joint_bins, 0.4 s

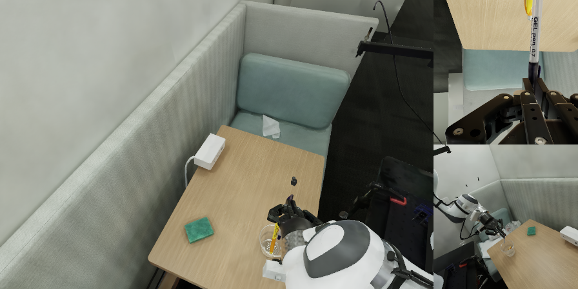R joints 89 40 -44 -138 -37 134 151, 387 113 208, 31 -79 -54, 94 34 3, 10. Camera 410 490 796, 33 -57 -75, -83 -55 5

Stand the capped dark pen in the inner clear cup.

133 131 123 127 133 131 125 1
